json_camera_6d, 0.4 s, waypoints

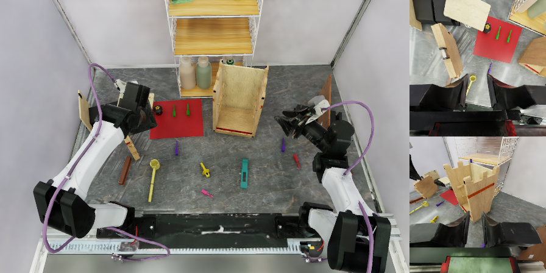R 254 -71 883, -64 -66 38, 77 -56 32, 30. L -205 -39 913, -10 -14 99, 95 -32 5, 45. Camera 955, -3 -50 -87
{"right": {"position": [0.254, -0.071, 0.883], "rotation": [0.001, -0.500, -0.866, 0.767, -0.556, 0.321], "gripper": 0.030}, "left": {"position": [-0.205, -0.039, 0.913], "rotation": [-0.305, -0.939, -0.161, 0.947, -0.316, 0.050], "gripper": 0.045}}

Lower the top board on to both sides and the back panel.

{"right": {"position": [0.251, -0.080, 0.864], "rotation": [0.011, -0.453, -0.891, 0.717, -0.618, 0.323], "gripper": 0.030}, "left": {"position": [-0.250, -0.022, 0.909], "rotation": [-0.407, -0.913, -0.002, 0.900, -0.402, 0.166], "gripper": 0.046}}
